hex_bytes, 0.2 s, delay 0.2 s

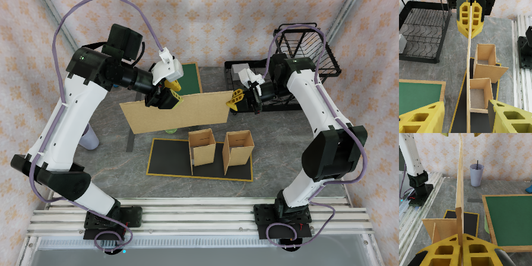R 93 545 419, -95 29 -13, -13 1 99, 2. L -60 481 399, 78 61 14, 18 -1 -98, 42. Camera 854, 0 87 49, 100 0 0

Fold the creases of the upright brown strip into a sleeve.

87881983678C8157FDFFF8607937148AA8167BB8D2
